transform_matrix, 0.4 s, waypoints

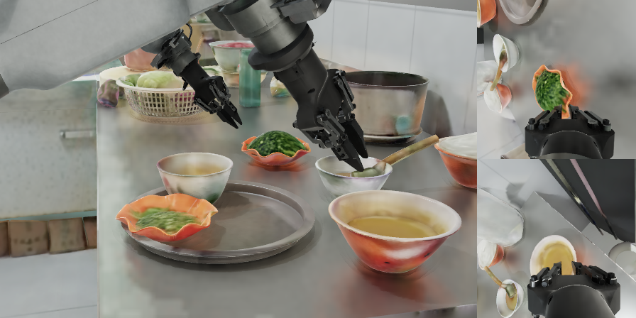R 593 -357 193, 61 12 -79, -53 -67 -51, 23. L 586 308 76, 60 -37 -71, -46 57 -68, 17. Camera 287 -1006 413, 21 93 -30, 97 -22 1
right matrix: 0.594 -0.531 0.605 0.593 -0.729 -0.673 0.124 -0.357 0.341 -0.515 -0.786 0.193; gripper: 0.023
left matrix: -0.660 -0.456 0.597 0.586 -0.730 0.574 -0.370 0.308 -0.174 -0.680 -0.712 0.076; gripper: 0.017

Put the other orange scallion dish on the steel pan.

right matrix: 0.593 -0.531 0.605 0.593 -0.729 -0.673 0.124 -0.357 0.341 -0.515 -0.786 0.193; gripper: 0.024
left matrix: -0.653 -0.459 0.602 0.595 -0.735 0.576 -0.358 0.313 -0.183 -0.677 -0.713 0.077; gripper: 0.018
